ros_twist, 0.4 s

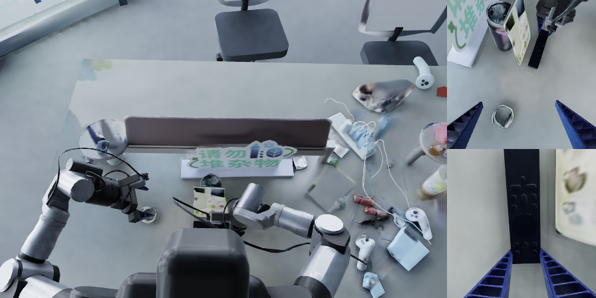R 345 -112 30, 1 20 -98, 100 -4 0, 38. L 375 188 226, 13 -65 -75, -95 -30 10, 102. Camera -23 -46 1301, 49 -2 -87, 0 -100 2

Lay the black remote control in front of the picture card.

right_twist: {linear: {x: 0.002, y: 0.002, z: -0.002}, angular: {x: 0.00, y: 0.00, z: 0.00}}
right_gripper: {position: 0.000}
left_twist: {linear: {x: 0.000, y: 0.000, z: 0.000}, angular: {x: 0.00, y: 0.00, z: 0.00}}
left_gripper: {position: 0.103}
